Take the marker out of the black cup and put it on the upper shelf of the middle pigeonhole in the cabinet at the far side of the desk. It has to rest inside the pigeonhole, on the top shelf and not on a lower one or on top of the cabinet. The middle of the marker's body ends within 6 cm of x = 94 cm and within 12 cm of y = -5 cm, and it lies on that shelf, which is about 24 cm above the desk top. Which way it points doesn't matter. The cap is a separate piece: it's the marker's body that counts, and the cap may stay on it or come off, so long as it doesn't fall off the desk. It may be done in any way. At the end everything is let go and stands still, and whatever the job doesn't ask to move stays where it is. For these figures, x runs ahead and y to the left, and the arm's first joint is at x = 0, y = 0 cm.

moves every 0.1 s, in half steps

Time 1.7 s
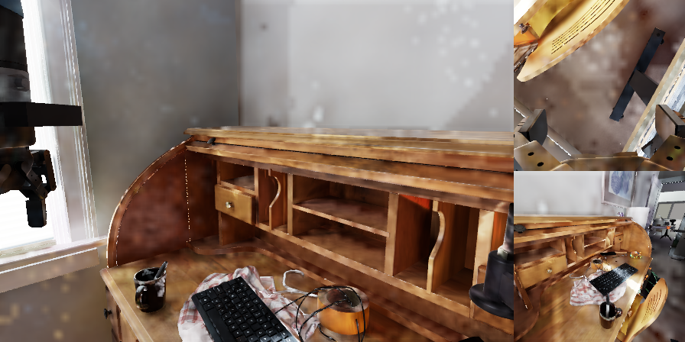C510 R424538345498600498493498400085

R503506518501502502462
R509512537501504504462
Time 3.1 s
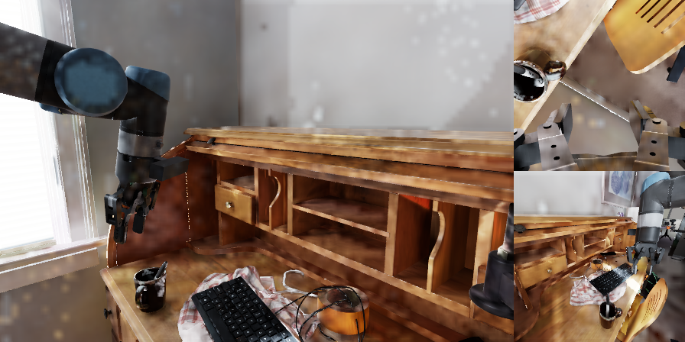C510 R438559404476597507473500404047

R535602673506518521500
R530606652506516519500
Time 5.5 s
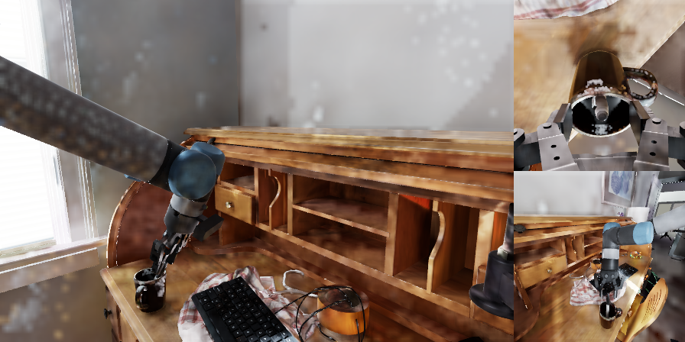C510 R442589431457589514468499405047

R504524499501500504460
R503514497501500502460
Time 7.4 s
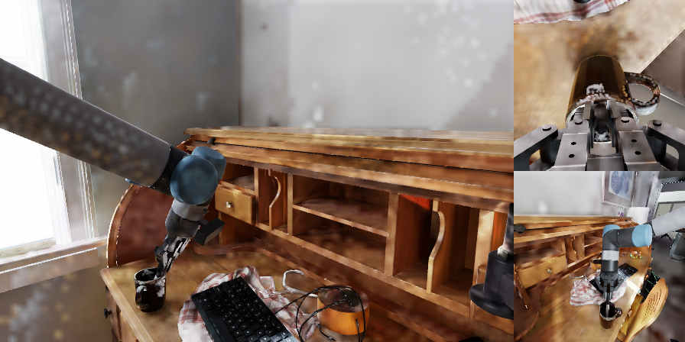C510 R443590431458589514468500405012

R498376494488500466490
R507342494485500450490
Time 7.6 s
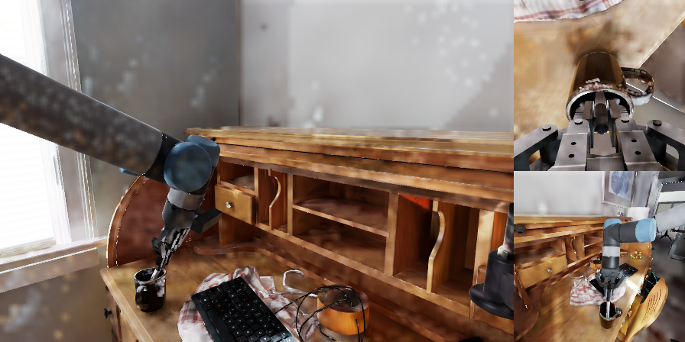C510 R443584431463592512468499405012

R517318493483498436490
R536328494483494422490
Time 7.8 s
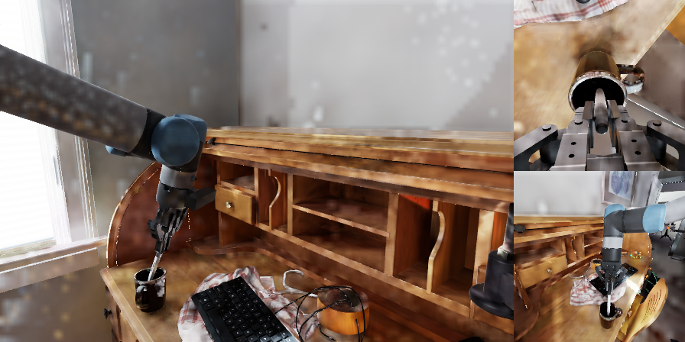C510 R443574430474596508469499405012

R555344494483492413490
R572372495485490406490
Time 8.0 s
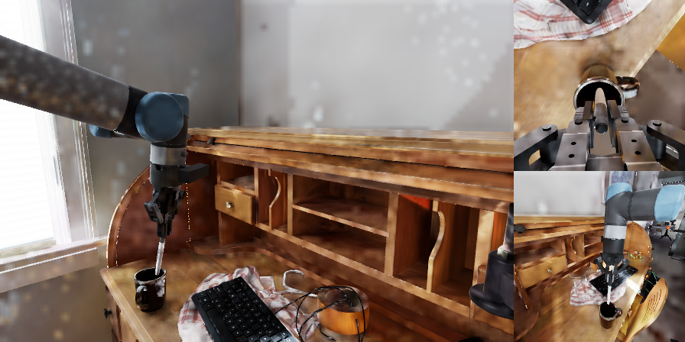C510 R446565430491600504470501404012

R584394496486488404490
R594414495488486401490
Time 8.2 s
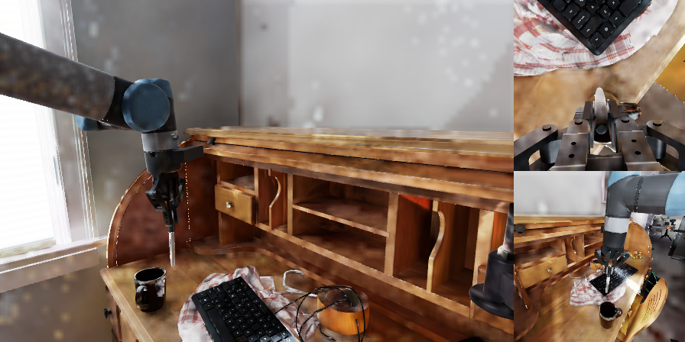C510 R451559429511599501474503404012

R599428496488486401490
R603442495488484401490
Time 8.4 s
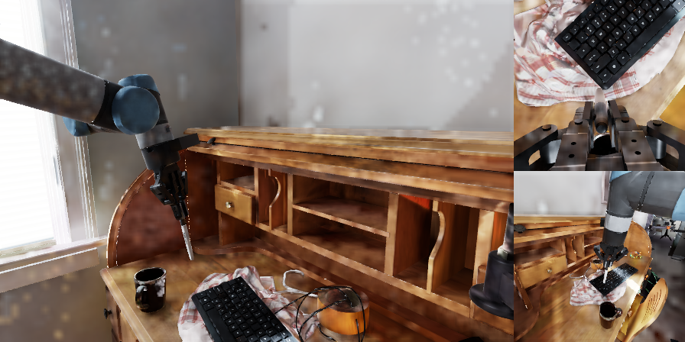C510 R458556429531595499478506403012

R603450495488484401490
R605458494488484401490
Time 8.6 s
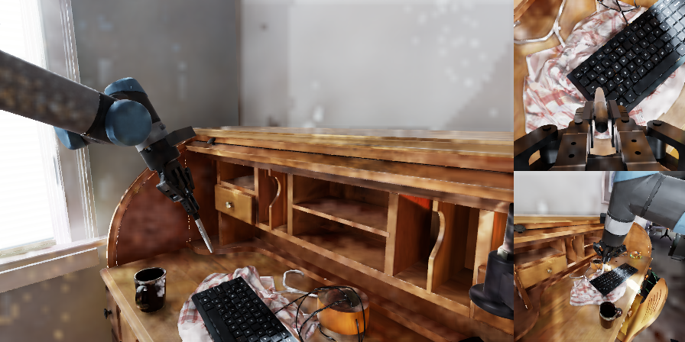C510 R464553429550586498483508402012

R605466494488484401490
R605472494488484401490
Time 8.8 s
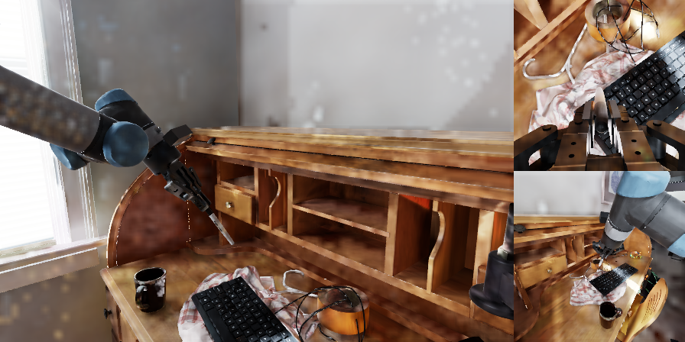C510 R471551429567574498488508401012

R604474492488482403490
R602476491488484403490
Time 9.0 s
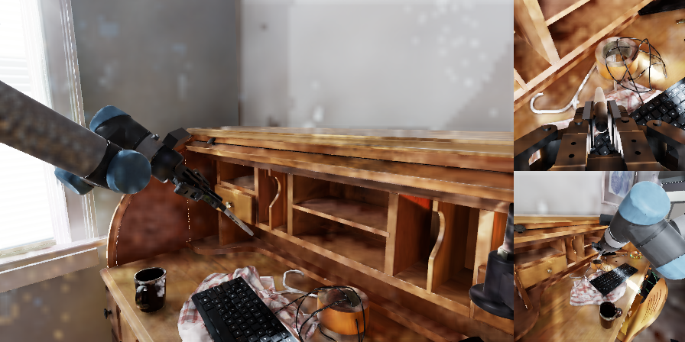C510 R478549430581559500494508400012

R601476489488484403490
R593480489488486410490
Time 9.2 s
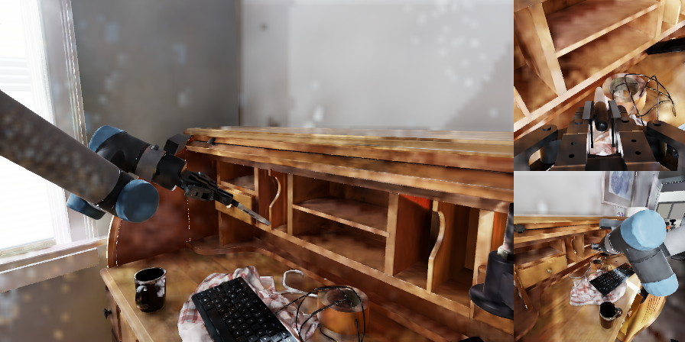C510 R484548430591542502500506400012

R588482487489486414490
R571486487490490430490
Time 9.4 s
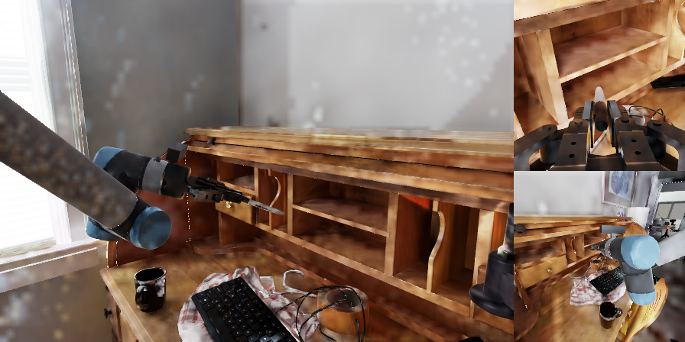C510 R490547429597525505504504400012

R555488488492492444490
R537492491496496464490
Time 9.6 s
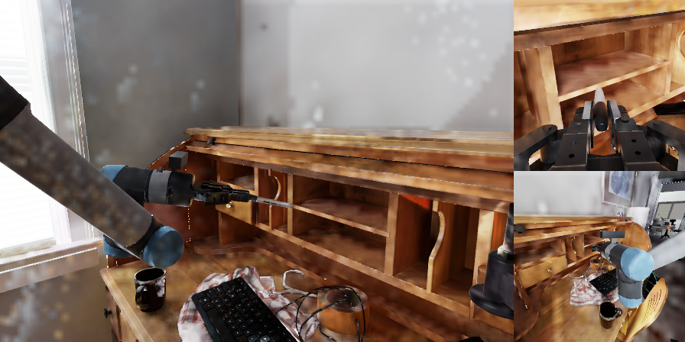C510 R493546429599512506506501400012

R521494494498498478490
R513496496499500488490
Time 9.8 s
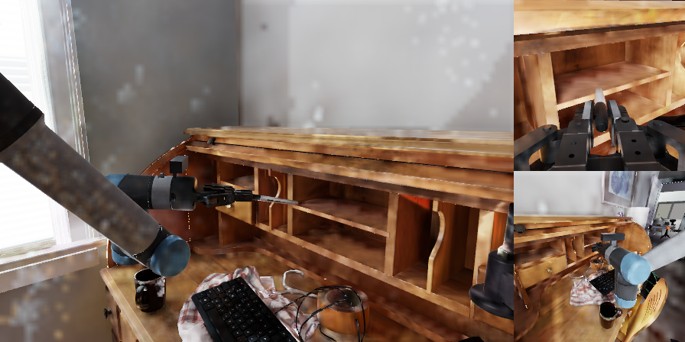C510 R495546428600507507507500400012

R508496498
R506496498
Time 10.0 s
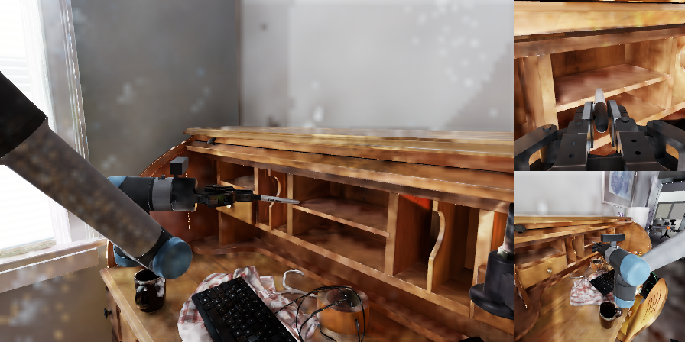C510 R495546428600505507507500400012

R504496499
R503498497
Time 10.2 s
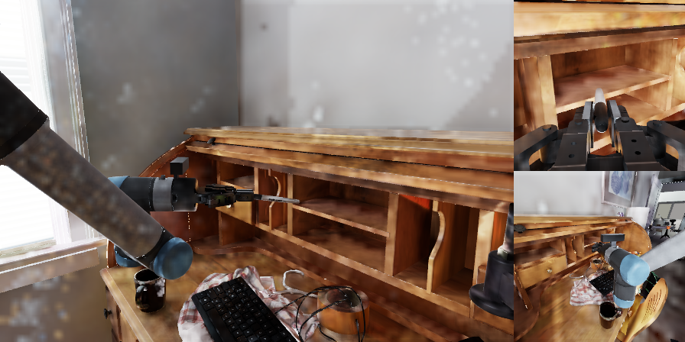C510 R495546428600505507507500400012

R501498498
hold
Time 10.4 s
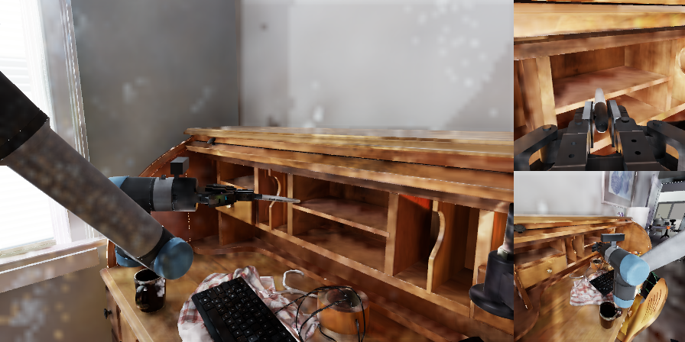C510 R495545428600505507507500400012

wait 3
R515502502
R532502503
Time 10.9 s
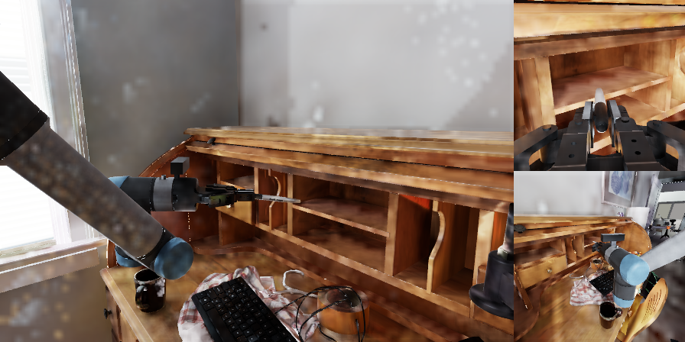C510 R496545428600505507507500400012

R567506507
R597508509499498498490
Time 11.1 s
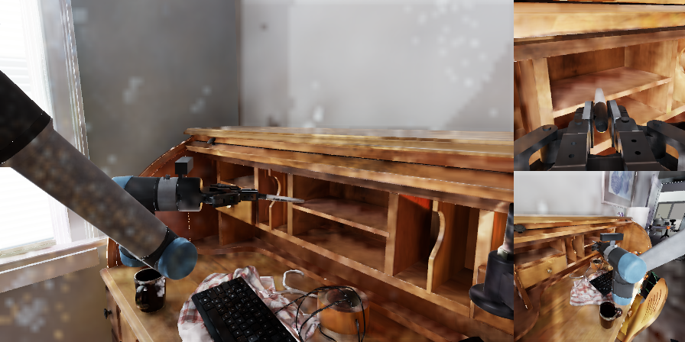C510 R499545428600505507507500400012

R627512513
R646512515501498496490
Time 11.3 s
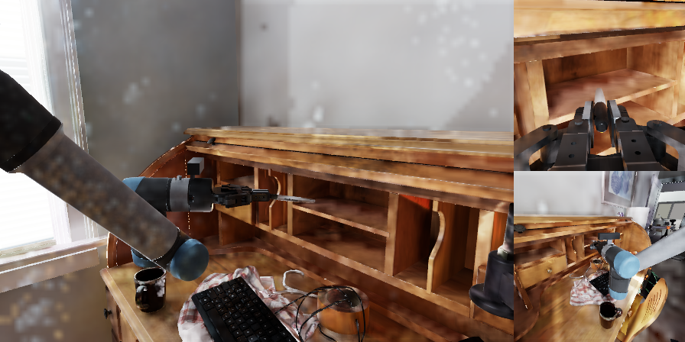C510 R506546429600504507507500400012

R656514514
R661514515501498496490
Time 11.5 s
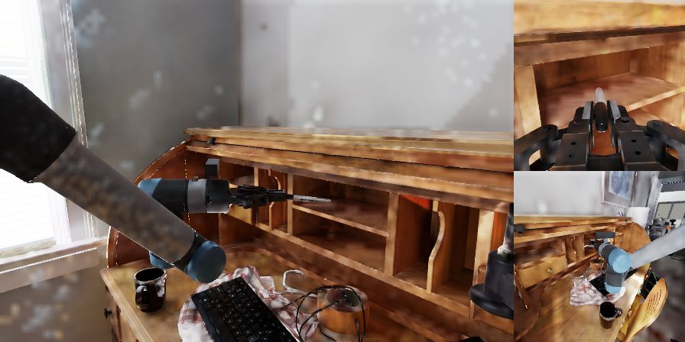C510 R515547430600503507507500400012

R644514514
R626514511499498496490
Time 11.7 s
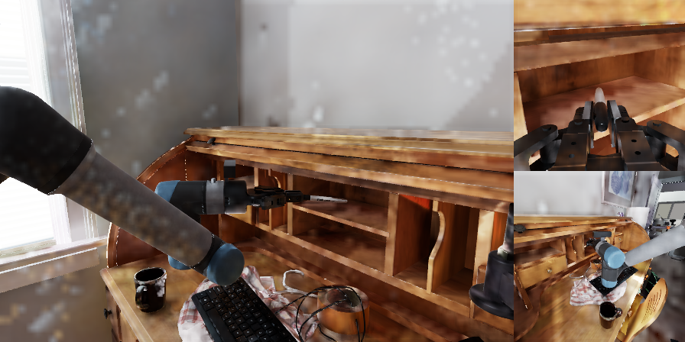C510 R525547431600502507507500400012

R601514510
R581516507
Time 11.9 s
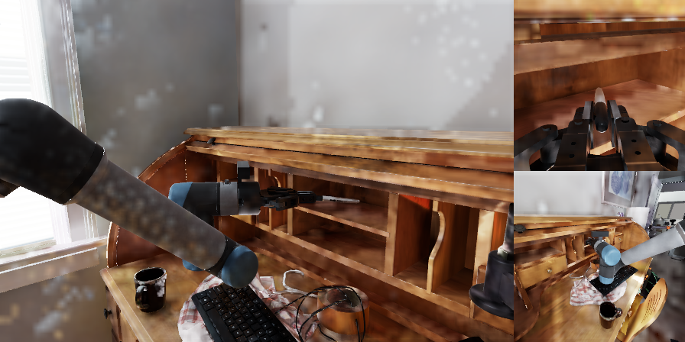C510 R531548431600502508508500400012

R562518507
R552520506
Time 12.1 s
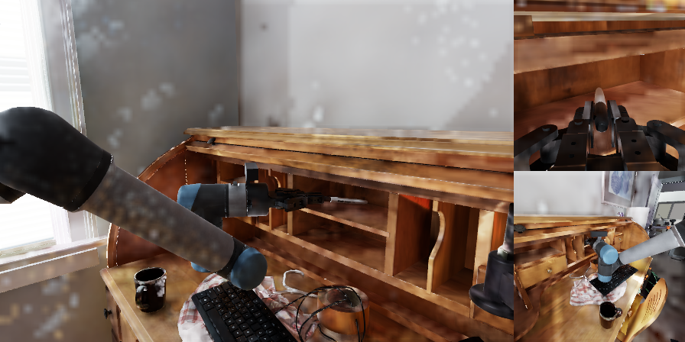C510 R535549432600501508508500400012

R535518504
R521514502
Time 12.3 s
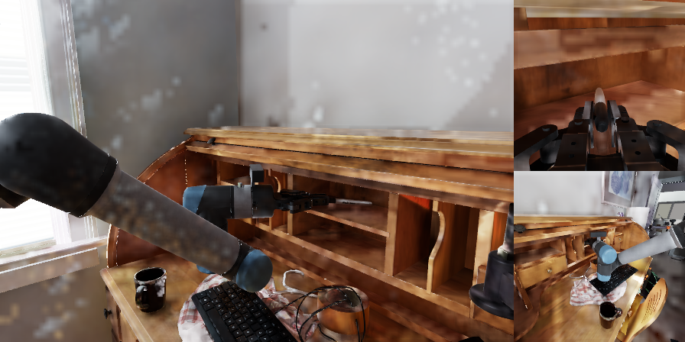C510 R538550432600501508508500400012

R511510503
R507506502
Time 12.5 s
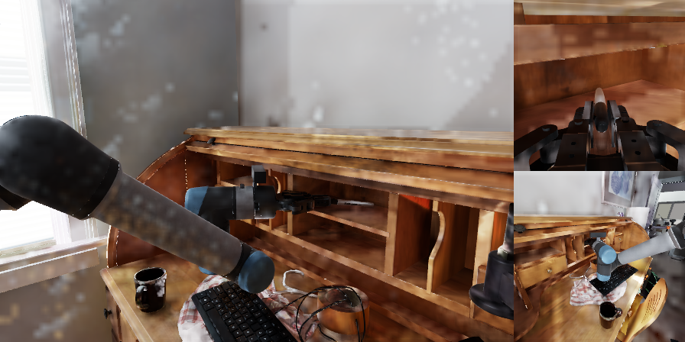C510 R539550432600501508508500400012

R502504501
R502504501
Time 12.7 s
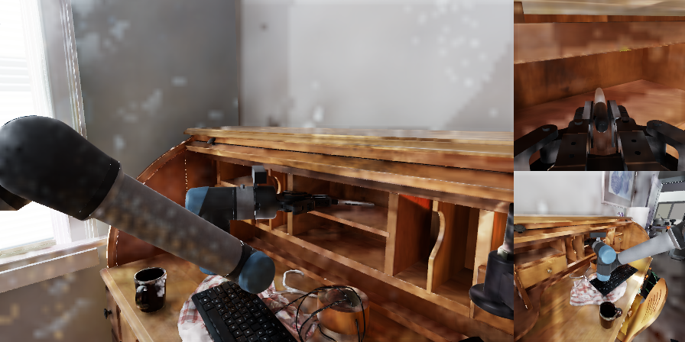C510 R539550432600501508508500400012

hold
R501502502500500500519
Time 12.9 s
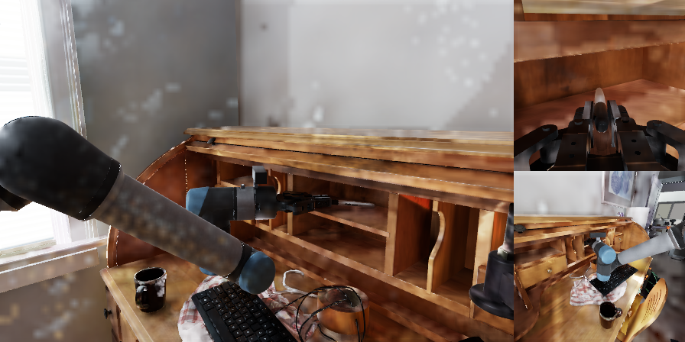C510 R539551432600501508508500400012

R500502500500500500519
R498500501500500500519
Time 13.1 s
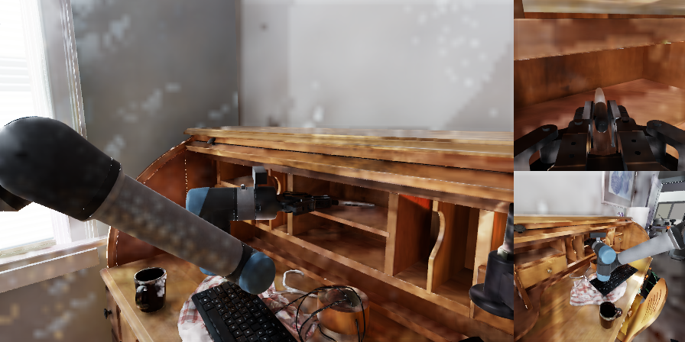C510 R539551432600501508508500400017

R498500501500500500519
R483498499500500500509
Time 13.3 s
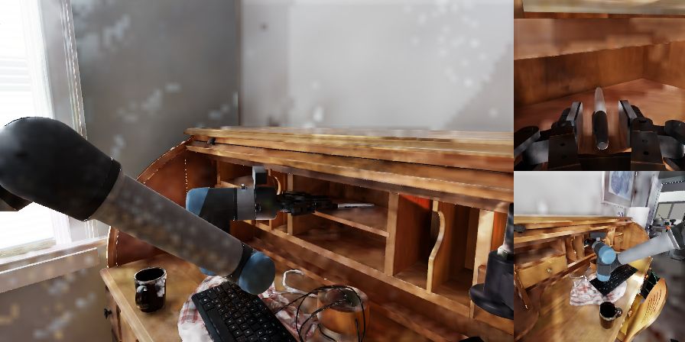C510 R539551432600501508508500400031

R470498498
R438494495
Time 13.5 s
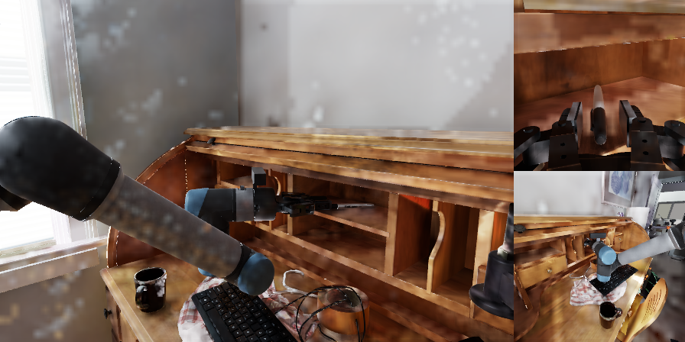C510 R538552432600502508508499400031

R410488493
R393486492
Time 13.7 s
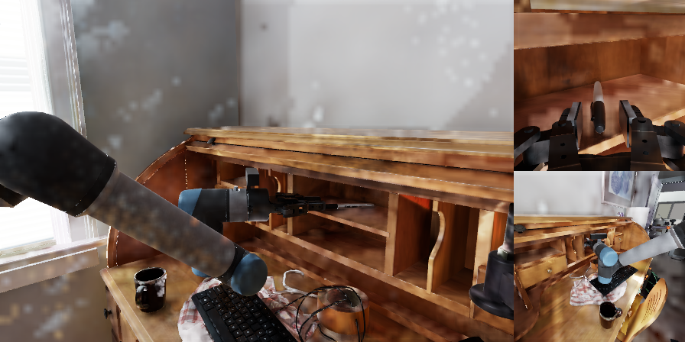C510 R533552431600502508508499400031

R383484491
R398484493
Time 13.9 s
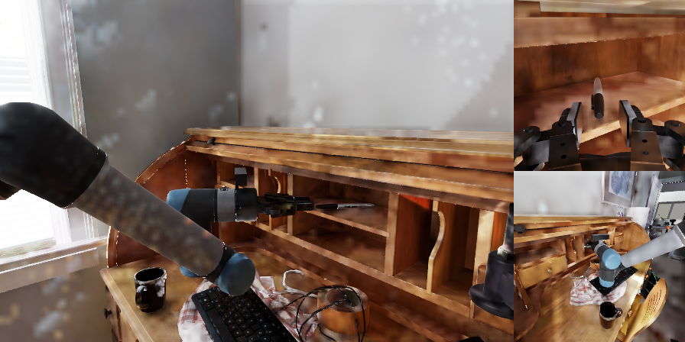C510 R527551431600502508508499400031

R415484494
R441484497
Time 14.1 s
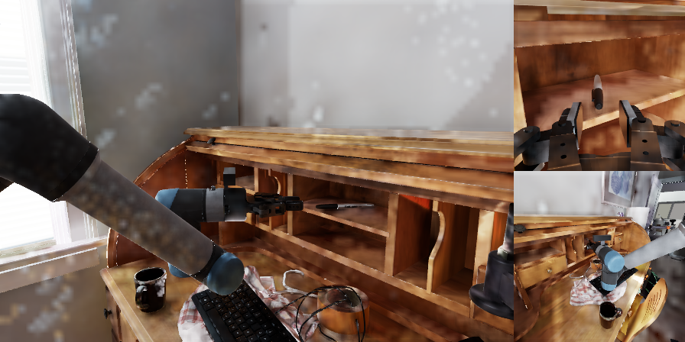C510 R521551430600502508508499400031

R462486497
R479488498
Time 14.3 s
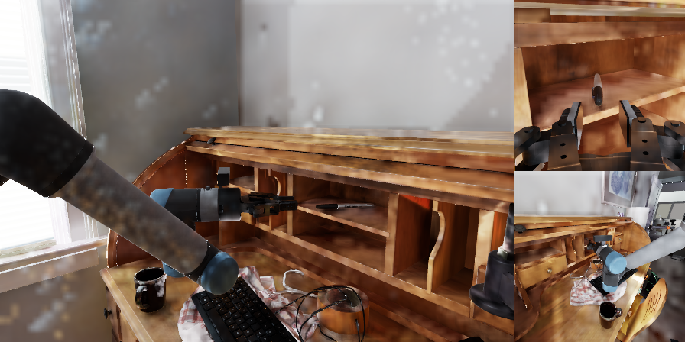C510 R519551430600502508508499400031

R487488500
R492488500
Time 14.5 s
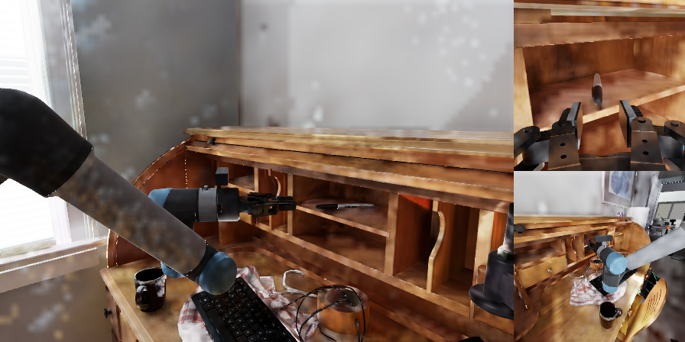C510 R518551430600502508508499400031

R494488500
R494490500
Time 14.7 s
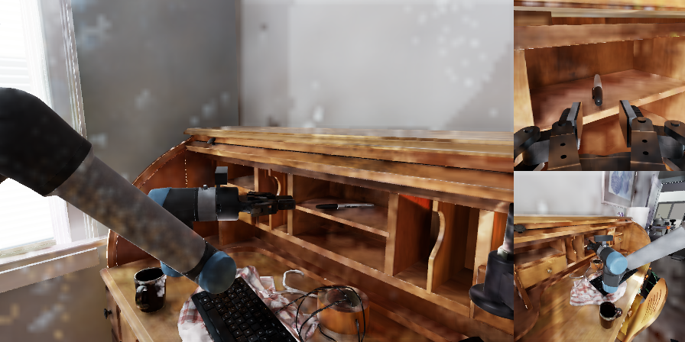C510 R518550430600502508508499400031

R496492499
R498496501
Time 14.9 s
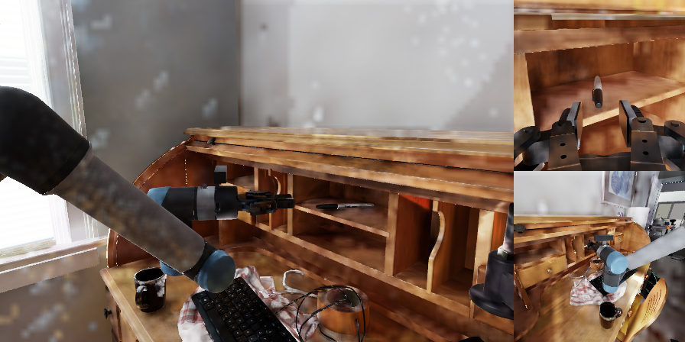C510 R518550430600501508508500400031

hold
hold
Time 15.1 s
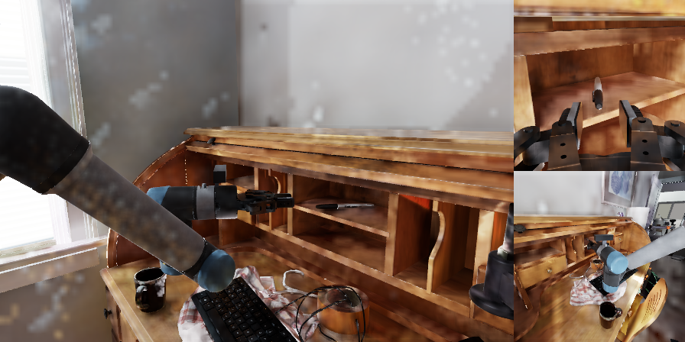C510 R518549430600501508508500400031

hold
hold
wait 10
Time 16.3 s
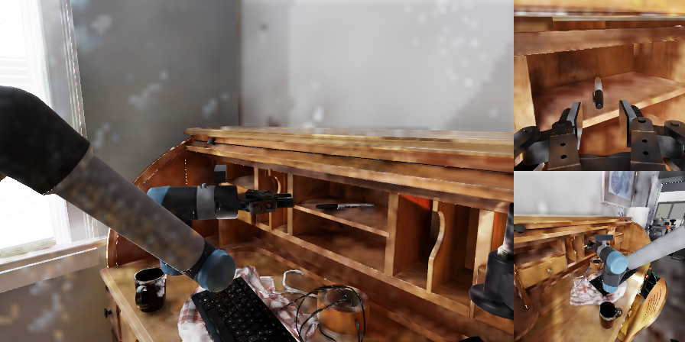C510 R518549430600501508508500400031

done
